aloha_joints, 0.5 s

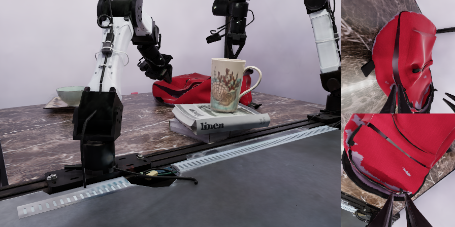R joints 29 106 107 -83 6 -21, 341 -253 189, 14 -3 -99, 72 -68 12, 24. L joints -39 131 108 -26 18 -61, 434 -13 103, 29 -64 -71, 15 -70 70, 5. Camera -552 563 269, 83 -49 -25, -51 -86 -1
[-0.677, 2.281, 1.888, -0.452, 0.319, -1.071, 0.05, 0.507, 1.855, 1.860, -1.448, 0.101, -0.367, 0.26]

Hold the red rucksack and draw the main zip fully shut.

[-0.716, 2.447, 2.003, -0.415, 0.328, -1.095, 0.00, 0.485, 1.856, 1.823, -1.475, 0.117, -0.419, 0.27]
